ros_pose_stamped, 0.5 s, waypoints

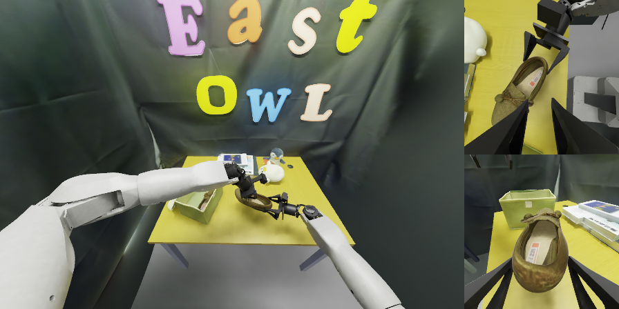R 569 -143 164, 39 89 -22, 91 -41 -2, 78. L 551 -49 279, 5 -54 -84, -100 -8 -1, 34. Base. Camera 154 59 847, 79 1 -61, 1 -100 0
right_pose: {position: {x: 0.5694, y: -0.1433, z: 0.1642}, orientation: {x: -0.660, y: -0.420, z: -0.518, w: 0.346}}
right_gripper: {position: 0.0776}
left_pose: {position: {x: 0.5507, y: -0.0492, z: 0.2795}, orientation: {x: 0.705, y: -0.650, z: 0.211, w: 0.188}}
left_gripper: {position: 0.0338}
base: {forward: 0.0000, left: 0.0000, turn_left: 0.000}

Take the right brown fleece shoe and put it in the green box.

right_pose: {position: {x: 0.5829, y: -0.1348, z: 0.1850}, orientation: {x: -0.588, y: -0.518, z: -0.459, w: 0.419}}
right_gripper: {position: 0.0371}
left_pose: {position: {x: 0.5479, y: -0.0477, z: 0.2748}, orientation: {x: 0.708, y: -0.649, z: 0.205, w: 0.190}}
left_gripper: {position: 0.0342}
